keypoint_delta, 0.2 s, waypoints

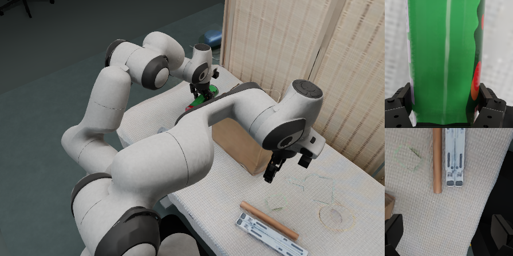R 246 783 490, -1 100 -1, -58 -1 -81, 85. L 45 1104 1104, 2 100 1, 81 -1 -59, 59. Camera 1170, 0 77 64, 100 0 0

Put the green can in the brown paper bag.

R511501524470502514488496493 L489432489473500518539501474
